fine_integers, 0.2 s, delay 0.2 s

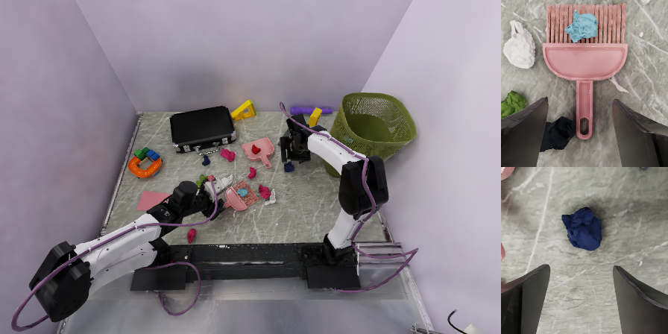R 375 -197 89, 40 0 -92, 2 -100 1, 64. L 195 105 79, 50 -68 -53, -81 -59 -1, 65. Camera -122 7 858, 52 -3 -86, -2 -100 2
37491,-19749,8916,30697,360,6334,6416,19539,10535,7906,21562,-11082,11977,6458

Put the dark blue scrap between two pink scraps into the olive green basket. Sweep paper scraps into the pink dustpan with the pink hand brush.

37495,-19759,8929,30697,360,6335,6464,19539,10387,7904,21360,-11193,11971,6406
